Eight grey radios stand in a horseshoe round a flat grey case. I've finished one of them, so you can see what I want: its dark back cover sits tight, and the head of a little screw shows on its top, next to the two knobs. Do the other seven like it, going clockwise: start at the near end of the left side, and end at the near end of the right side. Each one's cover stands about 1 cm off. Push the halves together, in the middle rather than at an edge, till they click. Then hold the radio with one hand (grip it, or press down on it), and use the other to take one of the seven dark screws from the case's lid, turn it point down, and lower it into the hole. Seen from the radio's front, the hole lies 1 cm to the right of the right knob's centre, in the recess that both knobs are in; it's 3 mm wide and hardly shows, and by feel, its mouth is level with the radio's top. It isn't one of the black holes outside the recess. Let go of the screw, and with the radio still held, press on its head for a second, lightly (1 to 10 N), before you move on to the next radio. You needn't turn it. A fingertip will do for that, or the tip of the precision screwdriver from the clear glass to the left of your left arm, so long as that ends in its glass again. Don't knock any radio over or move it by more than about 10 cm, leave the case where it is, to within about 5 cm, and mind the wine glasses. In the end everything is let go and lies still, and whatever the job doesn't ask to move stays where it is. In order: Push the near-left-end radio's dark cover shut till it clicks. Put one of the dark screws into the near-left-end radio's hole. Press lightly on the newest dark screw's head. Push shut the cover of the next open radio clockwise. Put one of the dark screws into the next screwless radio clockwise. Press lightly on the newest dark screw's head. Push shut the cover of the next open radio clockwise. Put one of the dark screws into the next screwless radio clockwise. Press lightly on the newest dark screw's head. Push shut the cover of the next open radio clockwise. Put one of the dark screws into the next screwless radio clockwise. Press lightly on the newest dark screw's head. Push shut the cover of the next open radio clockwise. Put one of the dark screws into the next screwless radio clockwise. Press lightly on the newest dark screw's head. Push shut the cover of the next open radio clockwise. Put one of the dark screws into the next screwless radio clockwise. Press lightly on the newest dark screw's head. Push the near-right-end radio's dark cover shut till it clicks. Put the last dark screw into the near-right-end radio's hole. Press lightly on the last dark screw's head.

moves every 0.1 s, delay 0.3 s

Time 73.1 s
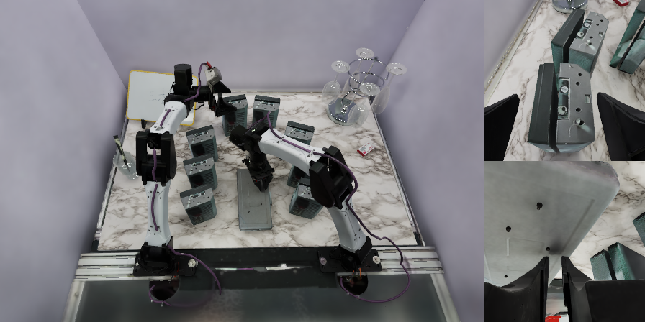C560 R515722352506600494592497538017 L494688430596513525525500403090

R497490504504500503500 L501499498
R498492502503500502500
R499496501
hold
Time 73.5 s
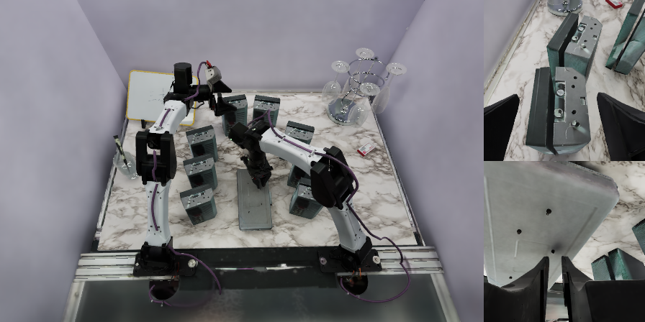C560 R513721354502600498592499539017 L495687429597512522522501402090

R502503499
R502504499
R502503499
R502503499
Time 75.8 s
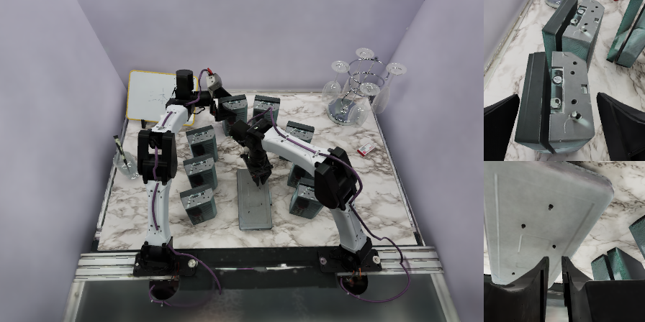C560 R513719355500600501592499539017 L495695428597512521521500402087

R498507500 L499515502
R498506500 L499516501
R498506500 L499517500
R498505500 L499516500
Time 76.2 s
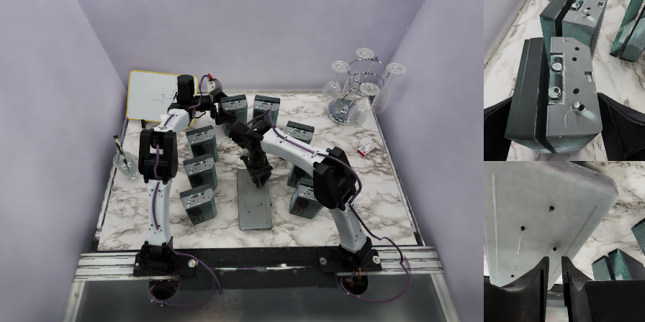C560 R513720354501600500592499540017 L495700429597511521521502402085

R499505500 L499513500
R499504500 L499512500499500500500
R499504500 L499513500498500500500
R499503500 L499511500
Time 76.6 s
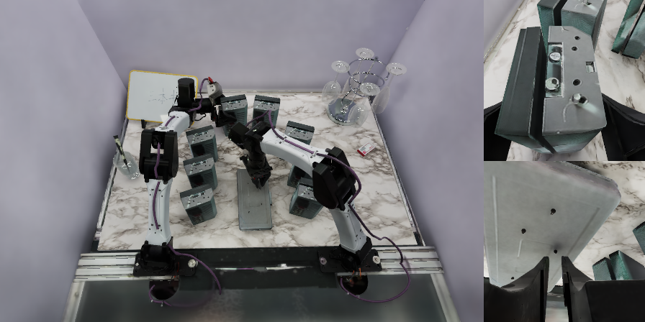C560 R512721354501600500592499540017 L495703429597511521521502402085

R499503500 L499511500
R499503500 L499509500
R499502500 L499507500
L499507500
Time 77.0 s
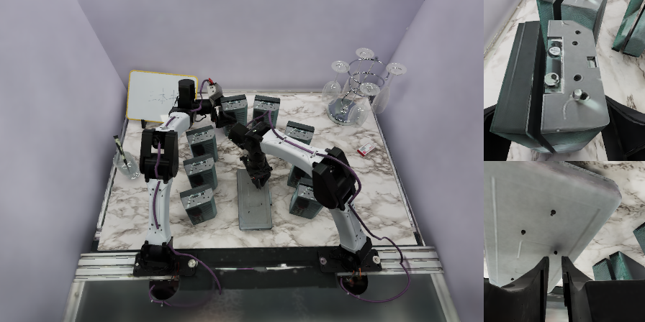C560 R512721354501600500592499540017 L495705429597511521521502402085

L499507500
L499506500
L499505500
L499502500
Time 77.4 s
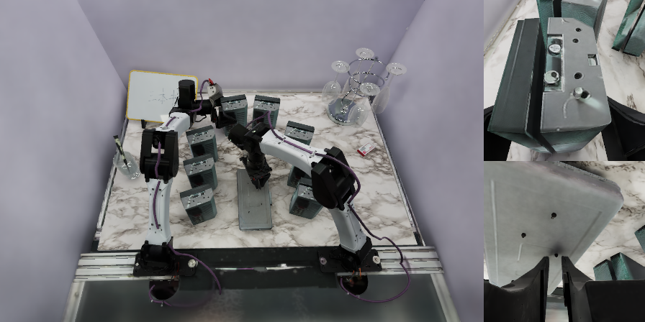C560 R512722354501600500592499540017 L495706429597512521521501402085

hold
hold
hold
R501500501 L499500500500500500464
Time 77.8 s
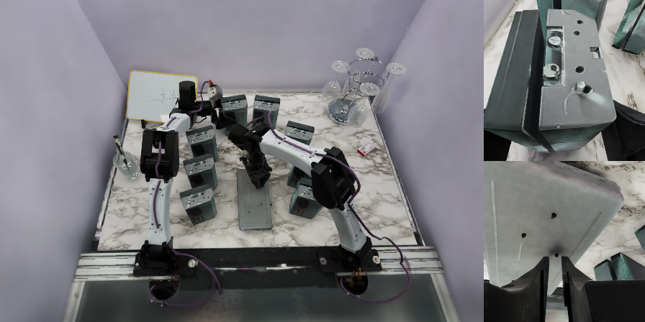C560 R512722354501600500592499539017 L495707429597512521521500402085

R503501503 L499501500500500500464
R503503503 L499501500500500500474
R502504502 L499501500499500500490
R501504501 L499501500499500500490
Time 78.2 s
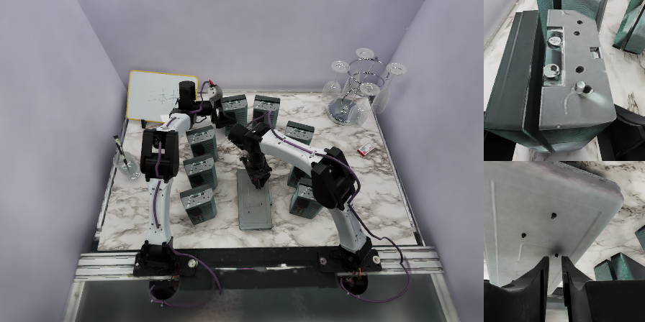C560 R512722354501600500592499539017 L495707429597512521521501402067

R501504501 L499502500499500500490
R501506501 L499501500
R501508501
R500506501
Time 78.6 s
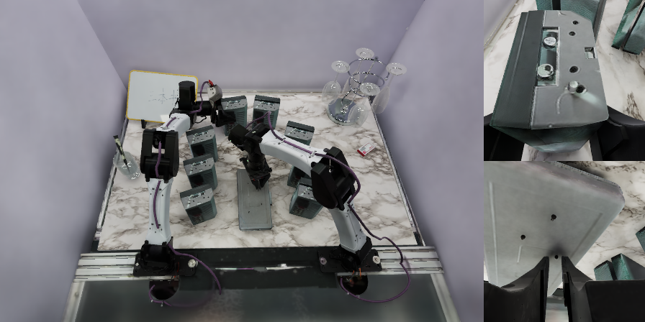C560 R512723354501600500592499539017 L495707428597511520520501402059

R500504502
R500502502
R501502501
R501502501
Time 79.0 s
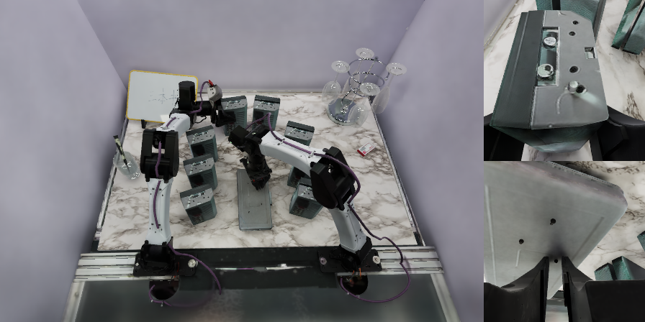C560 R512724354501600500592499539017 L495707428597511520520501402059

R501502501
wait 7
R501501500499500500495
R501501500499500500495
R500501500499500500494
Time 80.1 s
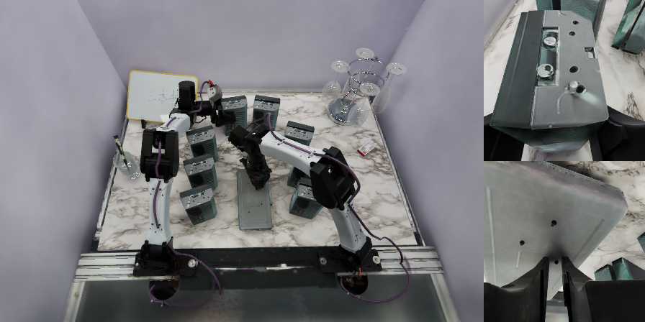C560 R512725354501600500592499540017 L495707429597511520520501402059

R499501500500500500495
R499501500500500500495
R498501499500501500495
R497501499499500501495
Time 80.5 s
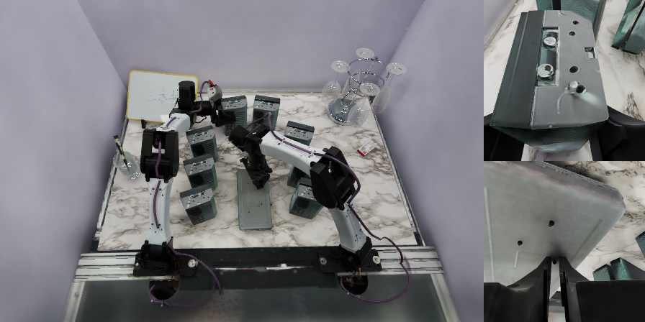C560 R513725354501600500592499540010 L495707429597511520520501402059

R496501499
R496501499
R496501499
R496501499500500501507
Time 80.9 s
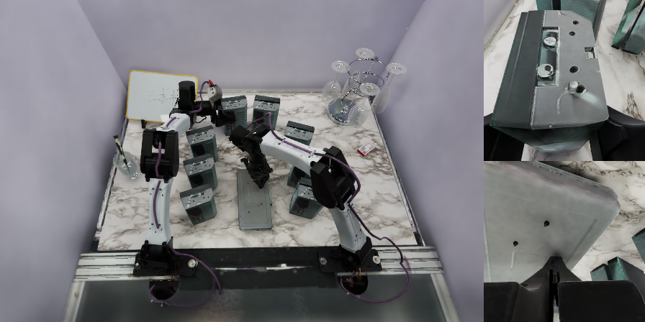C560 R514725355502600501591498540003 L495707429597511520520501402059

R496501499
R497501499
R497501500
R497501500
R497501500
R498501500
R498501501
R498501501
R498501500
R497501500
R497501500
R498501500
R498501501
R498495501
R497489500
R492479510506499506500
R488470519513497512500
R484462531518496516500
R479454541524494520500
R485453536521495517500
R488450539522496517500
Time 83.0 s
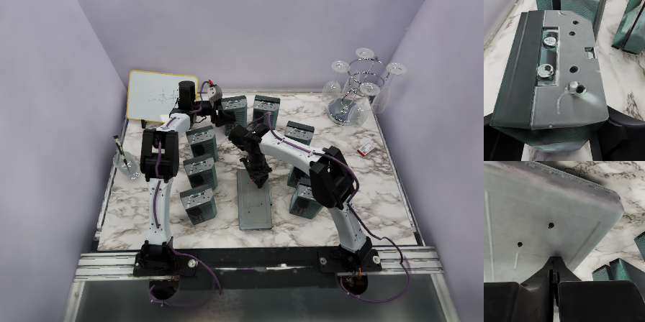C560 R512724356499600501591500541003 L495707429597511520520501402059

R489450541523496517500
R492455535520496515500
R491454539523496516500
R490452542525496518500
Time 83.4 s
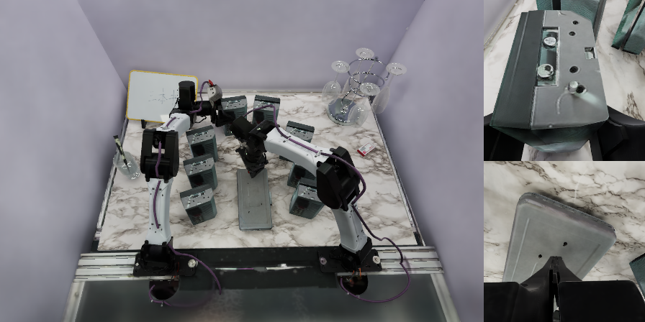C560 R506719365484597516589507545003 L495707429597511520520501402059

R492456535521496515500
R491452539524496517500
R490449542526496519500
R490447544529495521500
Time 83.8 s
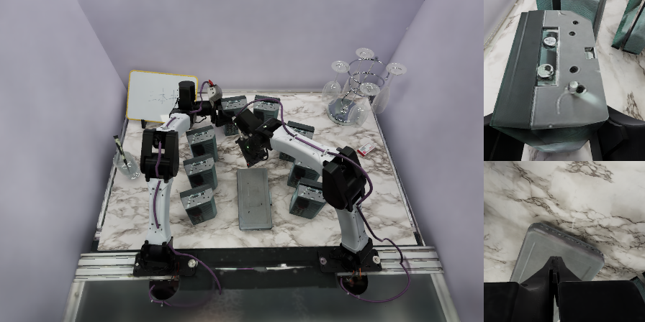C560 R503716374472592528586511549003 L495707429597511520520501402059

R490441548531495523500
R489433550534495524500
R491437539528497519500
R491432537529497519500
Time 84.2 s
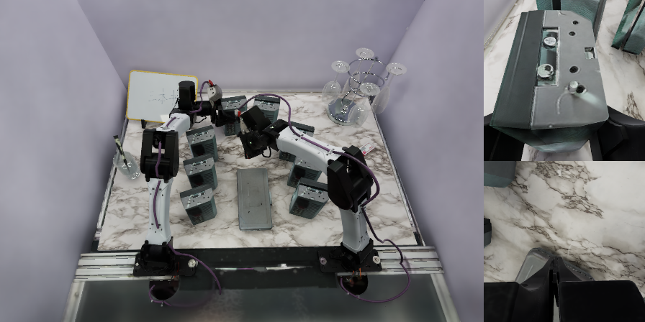C560 R501714382460583539583514554003 L495707429597511520520501402059

R492425537530496519500
R496432529525497516500
R498426532527497516500
R499429527524498513500
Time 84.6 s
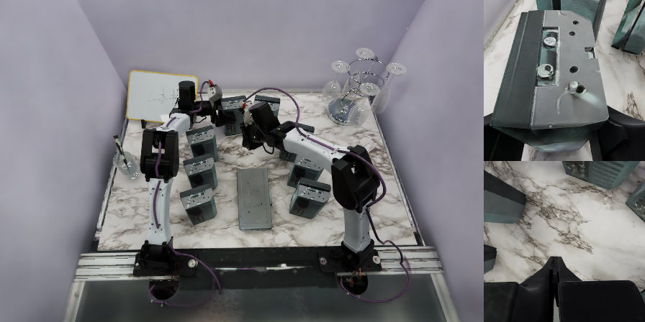C560 R498709392448568551579516559003 L495707429597511520520501402059

R499425529526497513500
R500421533527497513500
R501426527524498512500
R501426528524498511500
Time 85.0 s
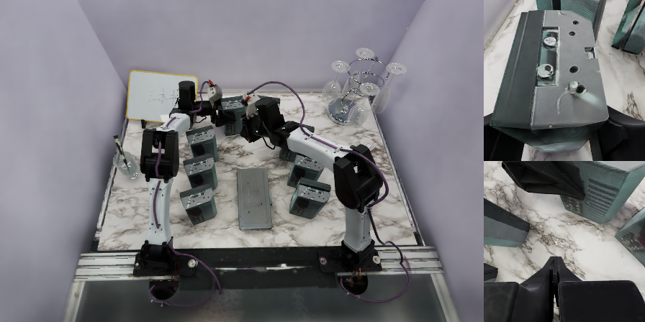C560 R497703400440554558576515564003 L495707429597511520520501402059

R500427534523498509500
R500432528520499507500
R502435537520499506500
R504446537517500503500
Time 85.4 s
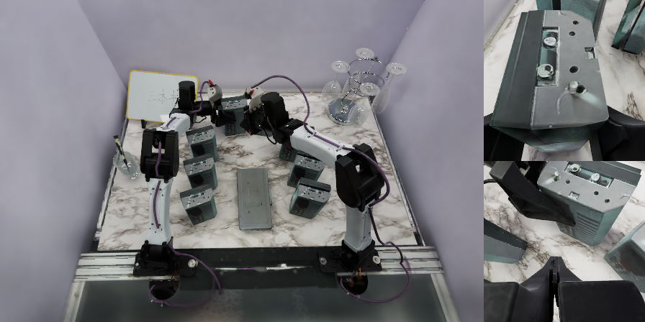C560 R496696406435543562573512567003 L495707429597511520520501402059

R504460543516498502500
R505470543515498502500
R507478537513497501500
R506478532512497502500
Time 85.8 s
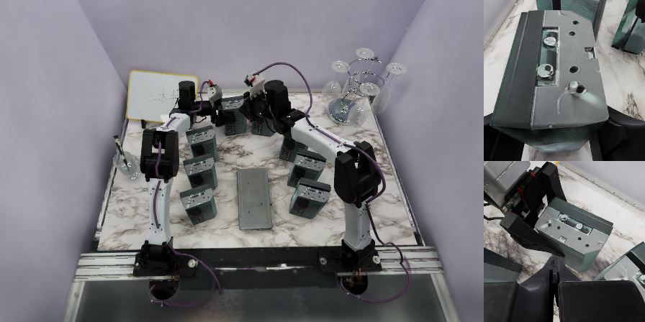C560 R495685416432532566571507570003 L495707429597511520520501402059

R503469523512497503500
R501464514512498503500
R500468507510499502500
R499471505509500502500
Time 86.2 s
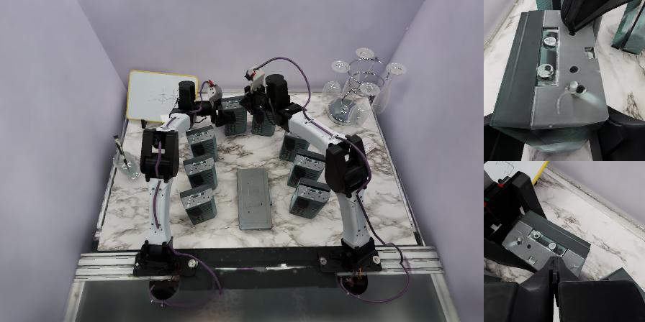C560 R496690426431531565569504572003 L495707429597511520520501402059

R499474505508500502500
R498476504507500502500
R497479503506500501500
R497480503506500501500
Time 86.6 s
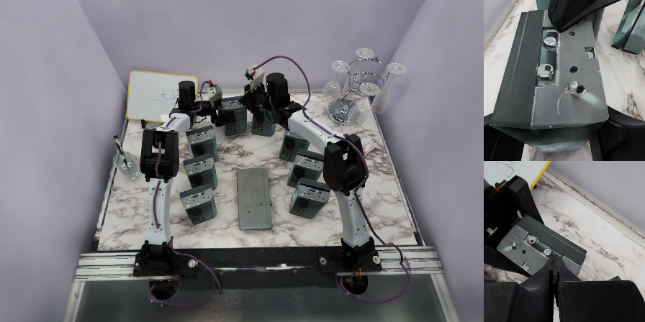C560 R496690428429529565568502573003 L495707429597511520520501402059

R498482503505500501500
R499484503505500501500
R500485502504500500500
R499485502504500500500
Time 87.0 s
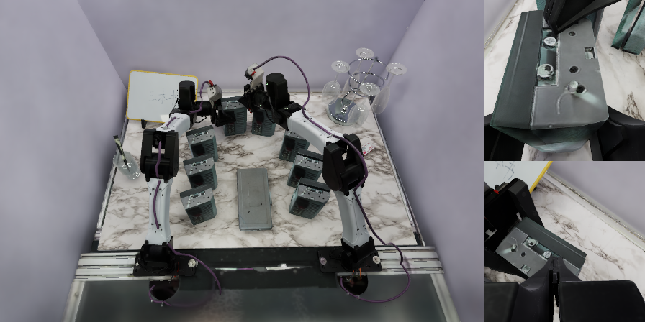C560 R495690428429528565568502573003 L495707429597511520520501402059

R500486501503501500500
R500485501503501500500
R501486502503501500500
R502485502503501500500
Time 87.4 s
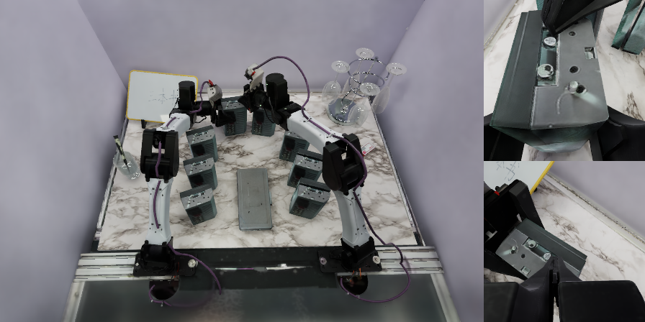C560 R495690429429527564567502574003 L495707429597511520520501402059

R502486502503501500500
R502486502503501500500
R502486502503501500500
R501486502503501500500
R501487501503501501500
R501488501503501501500
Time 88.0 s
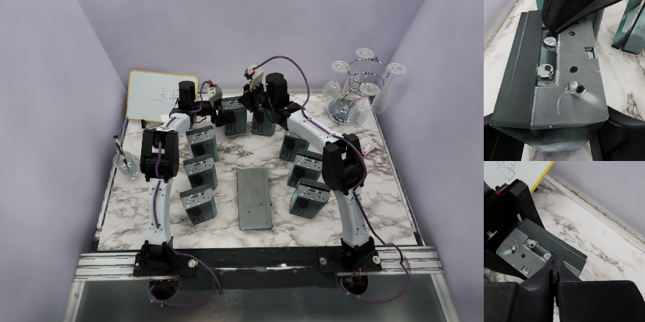C560 R495690429429528564567502574003 L495707429597511520520501402059

R501491500
R500491500
R500491500
R500491499
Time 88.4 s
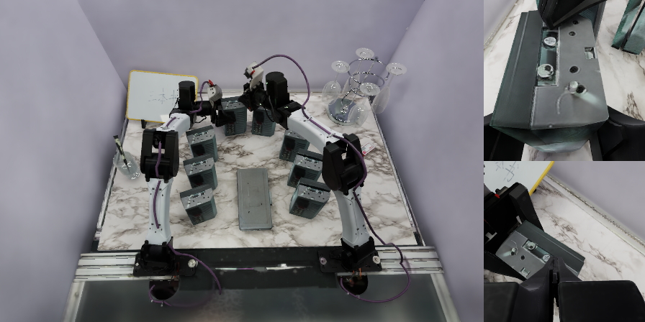C560 R495689429429528565568501574003 L495707429597511520520501402059

R499492499
R499492499
R500493499
R500494498
R500495498
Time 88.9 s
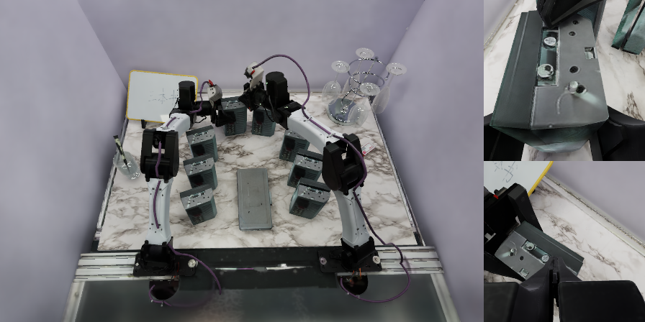C560 R495688429429527565568500573003 L495707429597511520520501402059

R500496498
R500498498
R500502499
R501505499
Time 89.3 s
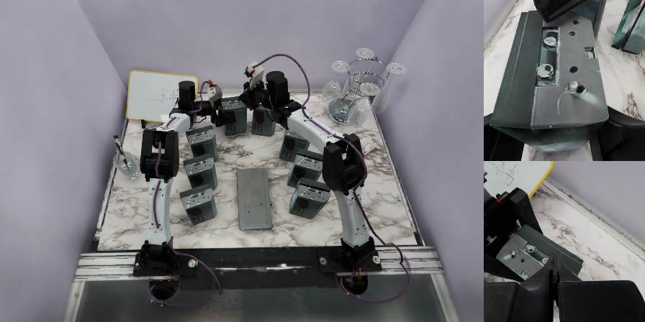C560 R495687429429526566568500573003 L495707429597511520520501402059

R501506499
R501505500
hold
hold
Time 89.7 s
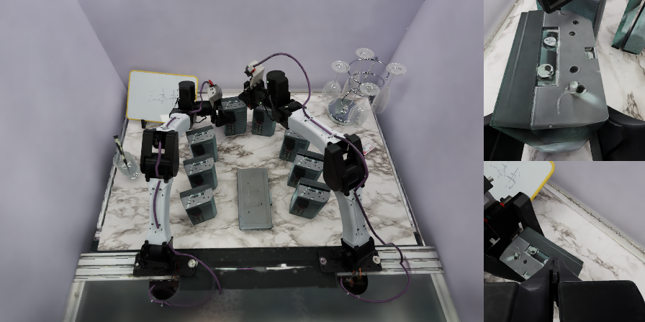C560 R495686429429525566568499573003 L495707429597511520520501402059

hold
R498502499
R496504498
R496504498
R496505498
R498505499
R499506500
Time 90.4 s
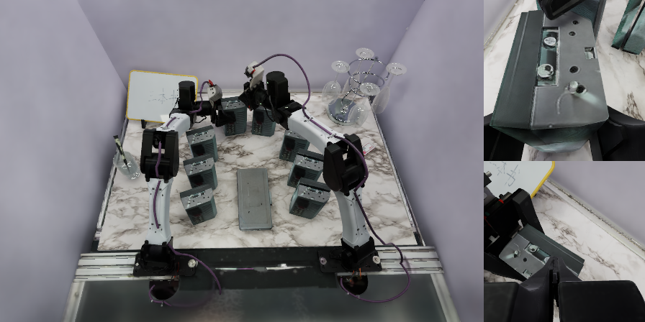C560 R495687429429526566568500574003 L495707429597511520520501402059

R500506501
R500506501
R500507501
R500508501
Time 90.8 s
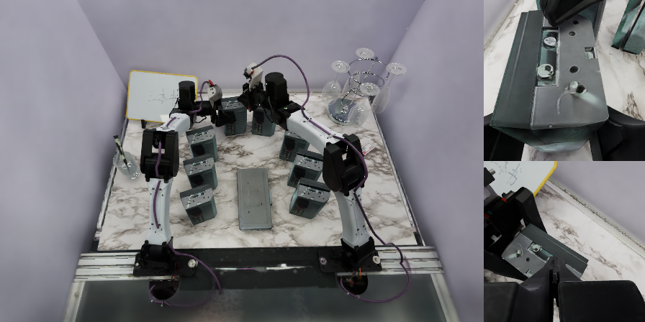C560 R494687428429526565567500574003 L495707429597511520520501402059

R500508501
R500508501
R500508501
R500508501
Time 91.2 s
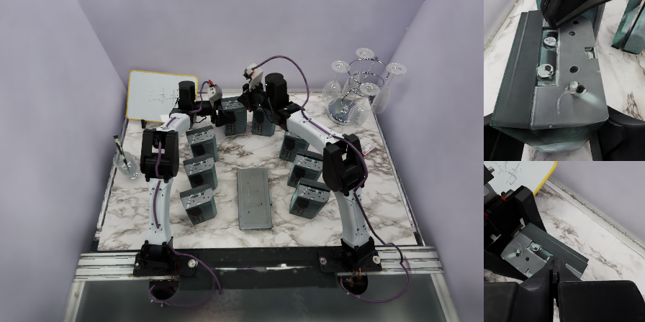C560 R494688428429525565567500574003 L495707429597511520520501402059

R500507501
R500506501
R500506501
R500506501
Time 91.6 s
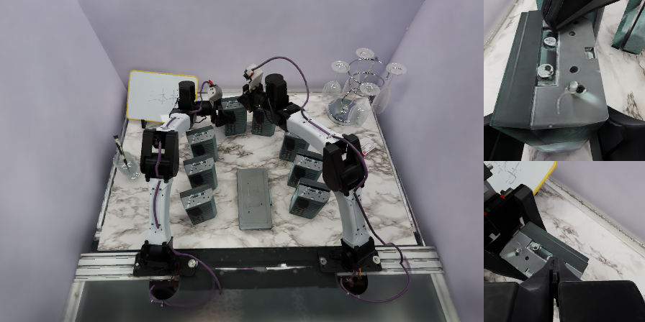C560 R494688428429525565567499574003 L495707429597511520520501402059

R500505501
R500505501
R499505500
R500505500
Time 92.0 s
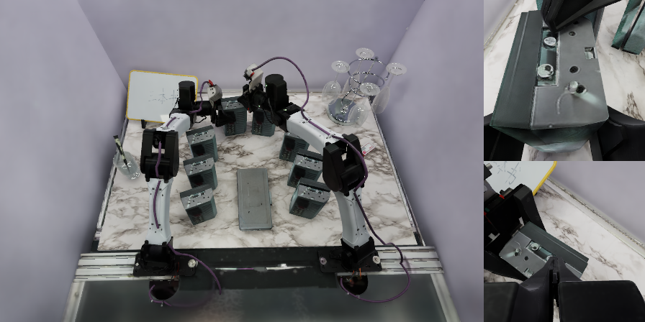C560 R494688428429525566568499574003 L495707429597511520520501402059

R500505500
R499505500
R499504500
R499504500
R499504500
R499504500
R499504500
R499504500
R499504500
R500503500
R500503501
R500503501
R500503501
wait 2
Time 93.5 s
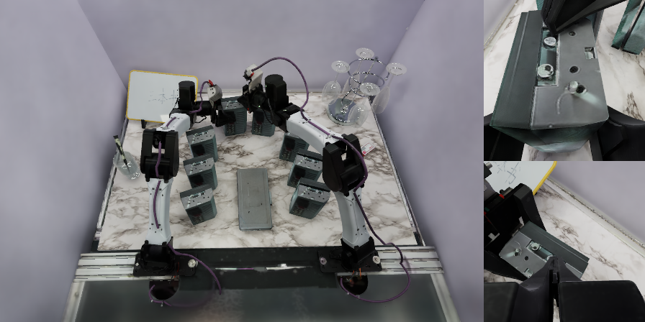C560 R494689428429525566568499574003 L495707429597511520520501402059

hold
R503500502
R505500503
R505501503
R502501501
R502501501
R502501502
R502500502
R502501502
R502501501
R502500501
R502500501
R502501501
hold
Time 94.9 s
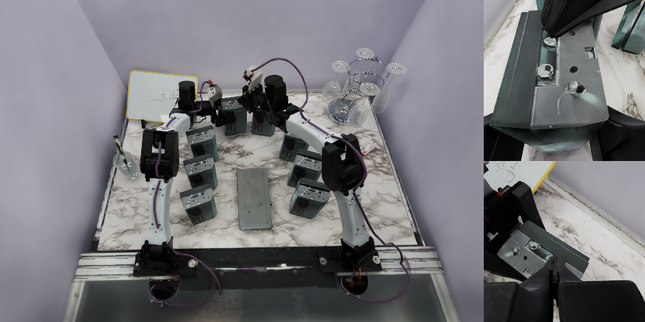C560 R494690428429525566568499574003 L495707429597511520520501402059

hold
hold
hold
R500499499500500500514
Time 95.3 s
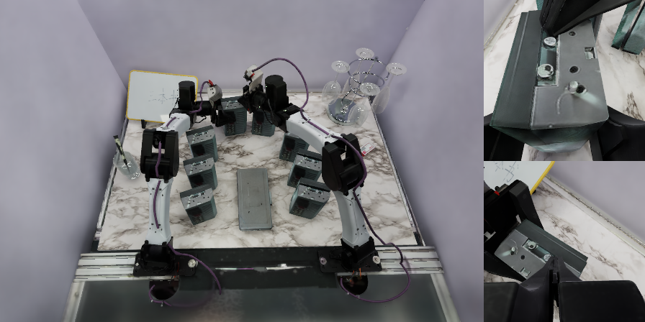C560 R494690429429525566568500574003 L495707429597511520520501402059

R500498500500500500512
R500498499500500500509
R501497501
R498495499
R495493497
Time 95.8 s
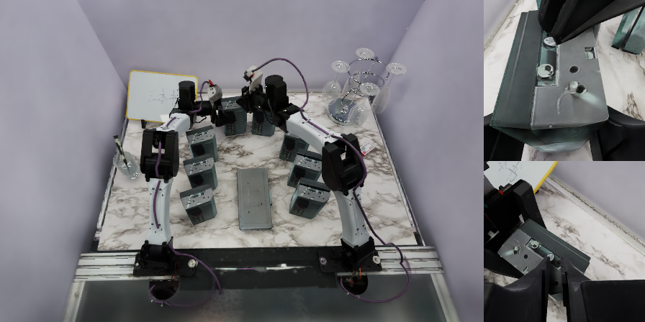C560 R494690428428525564567500575014 L495707429597511520520500402059

R496493498
R496493498
R497493498
R496493498
R496493498
R498493499
R499493500
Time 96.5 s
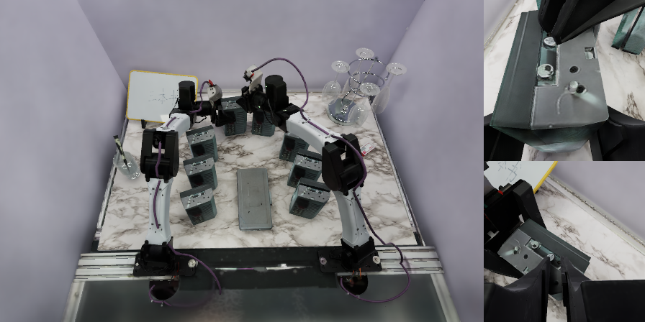C560 R494690428428526565567500574014 L495707429597511520520500402059

R499493500
R499493500
R499493500
R499493500
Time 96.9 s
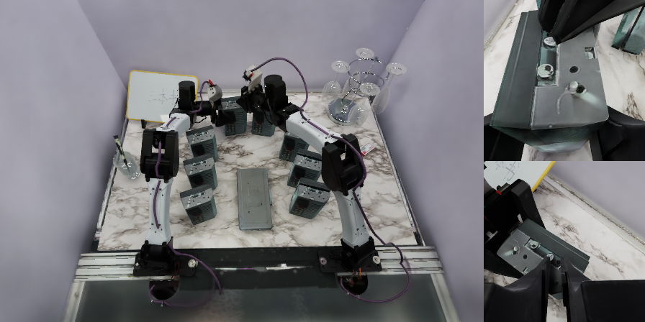C560 R494690428429527565568500573014 L495707429597511520520500402059

R499494500
R499494500
R499494500
R499494500
R499495499
R499495499
R499496499
R499496499
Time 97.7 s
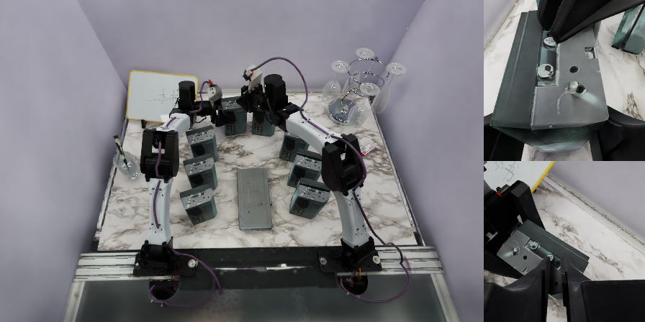C560 R494690429430527566568500573014 L495707429597511520520500402059

R499496499
R500497499
R500498499
hold
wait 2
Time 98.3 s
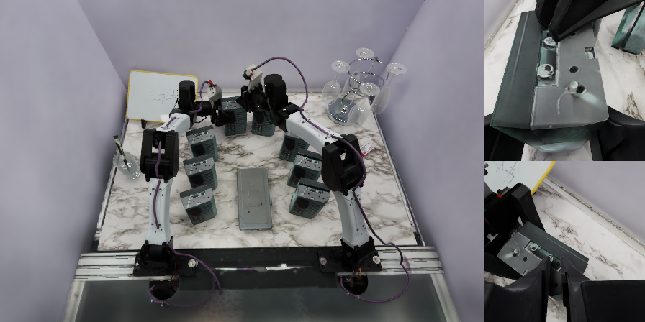C560 R494689429429526566568500573014 L495707429597511520520500402059

R501499499500500500486
R501498499500500500486
R501499499500500500493
hold
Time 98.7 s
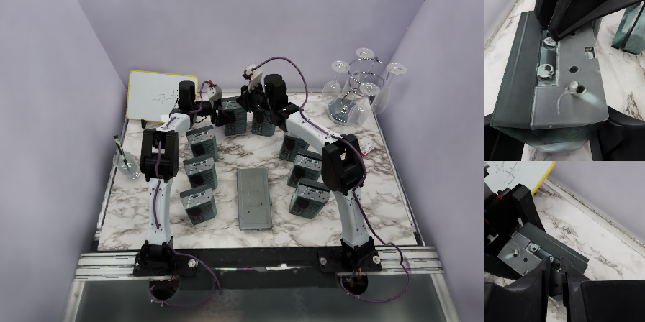C560 R494689429429526566568500573011 L495707429597511520520500402059

R501504500
R500507500
R500510500
R501512500
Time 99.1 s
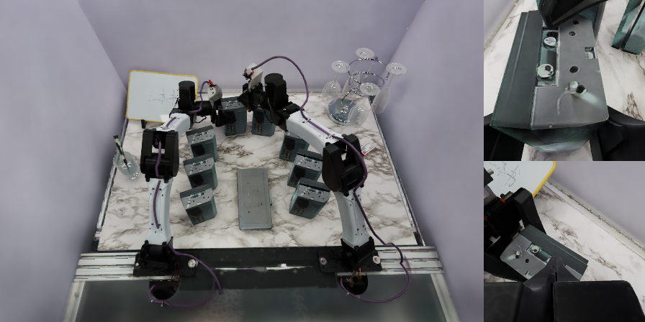C560 R494687429429525566568499573000 L495707429597511520520500402059

R501514499
R501515499
R501512500
R500509500
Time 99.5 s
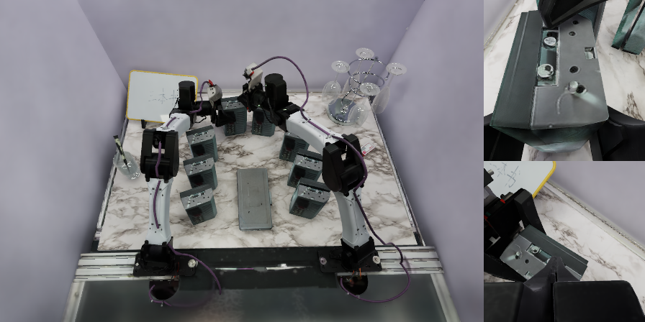C560 R494688429429524566568499573000 L495707429597511520520501402059

R500507501
R500507500
R500508500
R500508500
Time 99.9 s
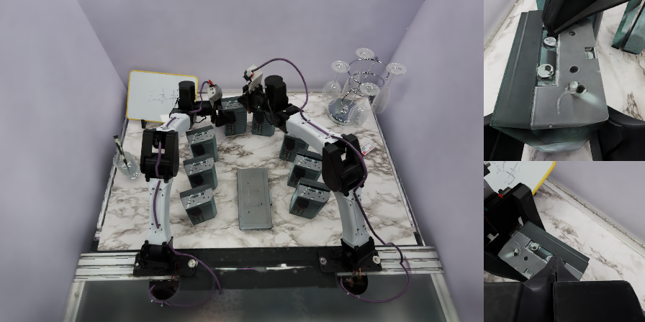C560 R494689428429524566568499573000 L495707429597511520520501402059

R501508500
R500508500
R500507500
R500506501
R500505501
R500505500
R500505500
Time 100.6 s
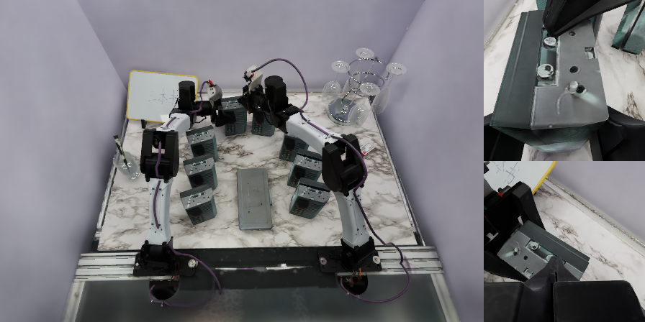C560 R494690428429525566568499573000 L495707429597511520520501402059

R500505501
R500505501
R500504501
R500504500
R500504501
R500504501
R500504501
R500504500
R500504500
R500504500
R500504500
R500504500
R500504500
R500503500
R500503500
R500503500
R500503500
R500503500
R500503500
R500503500
R500503500
R500503500
R500503500
R500503500
R500502500
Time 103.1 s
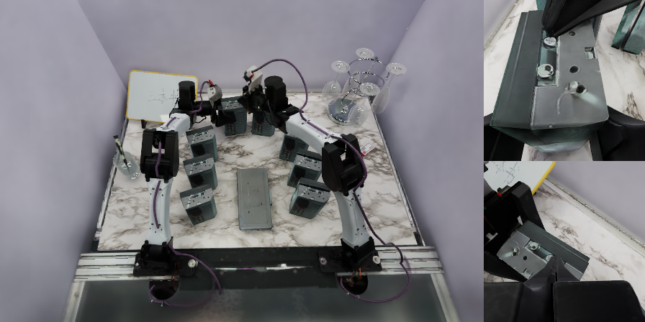C560 R494690428429524566568499573000 L495707429597511520520501402059

R500502499
R500503499
R501503500
R501502500
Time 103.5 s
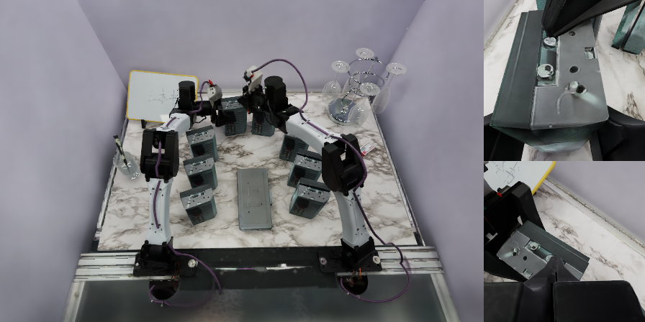C560 R494690428429524566568499573000 L495707429597511520520501402059

R501502499
R500502499
R500502499
R500489499 L501500500500500500520
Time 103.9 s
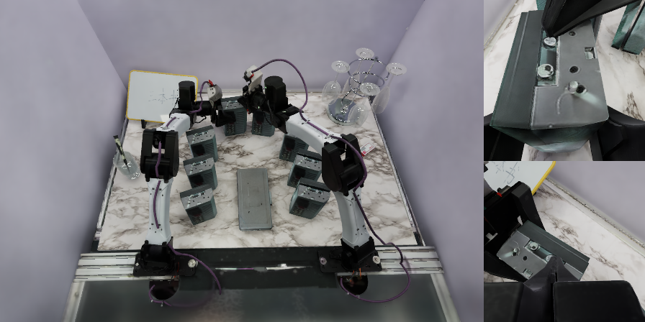C560 R494690428429524566568499573000 L495707429597511520520501402059

R500476500 L500501500500500500520
R500462500 L501499500501500500517
R500448500 L505488504506501500500
R501443500503500501500 L508481505509501500500
